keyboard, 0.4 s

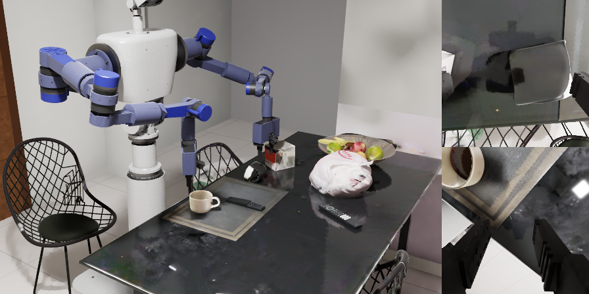R -113 709 1598, -2 99 12, 11 12 -99, 29. L 196 771 2035, 0 100 -3, -62 -2 -78, 81. Camera 891, 0 34 94, 100 0 0

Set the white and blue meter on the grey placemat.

L> a23 f19 s11 i2 q8 j1
